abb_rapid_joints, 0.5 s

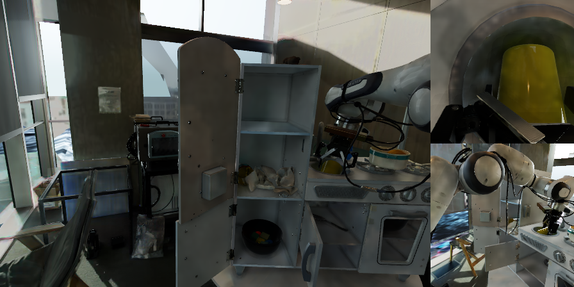R joints -23 32 -8 -73 17 100 26, 634 -290 -14, 4 23 -97, 87 48 15, 83. Camera 37 502 293, 88 -41 -23, -42 -91 3
MoveAbsJ [-23.2,32.1,-8.3,-73.3,16.9,99.9,25.8], vmax, fine, tool0;
g_MoveTo 83.5;

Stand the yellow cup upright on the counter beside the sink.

MoveAbsJ [-22.7,32.4,-8.5,-73.8,15.9,101.8,26.0], vmax, fine, tool0;
g_MoveTo 83.9;
